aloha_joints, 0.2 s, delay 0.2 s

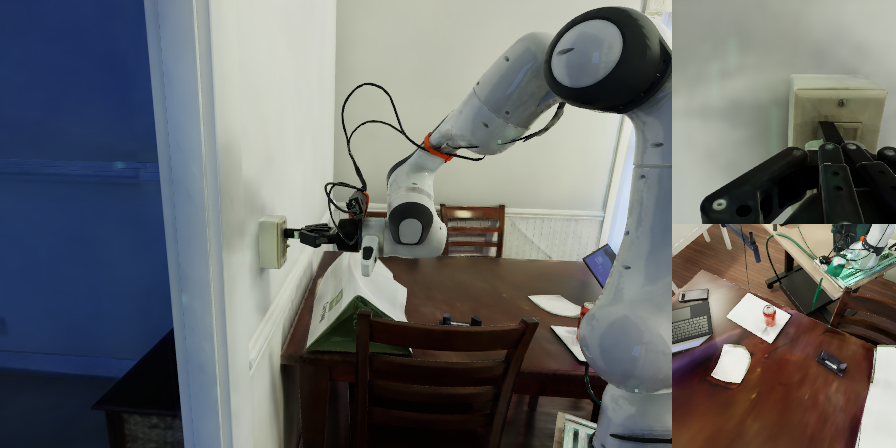R joints -31 4 13 -134 126 119 33, 58 666 390, -44 90 0, 90 44 1, 0. Camera -563 112 611, 80 55 -23, 57 -82 2
[-0.549, 0.078, 0.229, -2.331, 2.205, 2.078, 0.570, 0.00]

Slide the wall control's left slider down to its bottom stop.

[-0.550, 0.136, 0.227, -2.325, 2.216, 2.047, 0.526, 0.00]
